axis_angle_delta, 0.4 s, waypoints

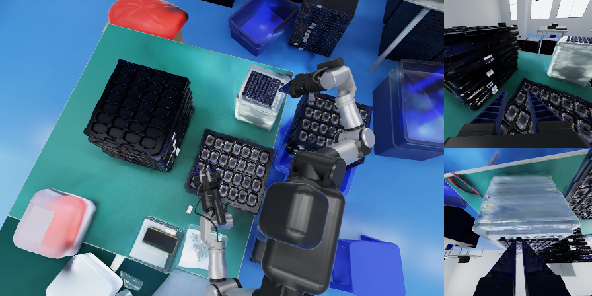R 156 -624 238, 57 -6 -82, 10 99 0, 13. L 406 -179 194, 49 -83 -26, -86 -50 -1, 46. Camera 228 58 1381, 10 -27 -96, -95 -30 -1

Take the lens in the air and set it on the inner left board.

right position: 0.4 0.3 3.0; rotation: -0.16 0.27 0.95 1.4; gripper: 0.6
left position: 0.0 0.0 0.0; gripper: 4.6
